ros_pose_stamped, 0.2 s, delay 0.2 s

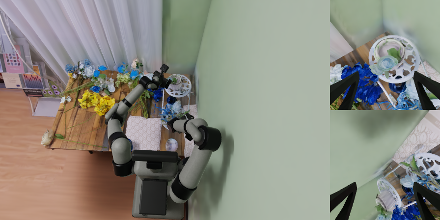R 313 -172 321, 56 -53 -64, -33 56 -76, 89. L 614 -14 357, 65 -45 -61, -58 -82 -1, 85. Camera -160 -37 1362, 46 1 -89, 6 -100 2
right_pose: {position: {x: 0.3133, y: -0.1716, z: 0.3214}, orientation: {x: -0.279, y: 0.860, z: -0.375, w: 0.204}}
right_gripper: {position: 0.0894}
left_pose: {position: {x: 0.6139, y: -0.0138, z: 0.3573}, orientation: {x: 0.855, y: -0.273, z: 0.421, w: 0.129}}
left_gripper: {position: 0.0849}

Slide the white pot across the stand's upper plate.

right_gripper: {position: 0.0900}
left_pose: {position: {x: 0.6399, y: -0.0290, z: 0.3044}, orientation: {x: 0.858, y: -0.266, z: 0.419, w: 0.131}}
left_gripper: {position: 0.0784}
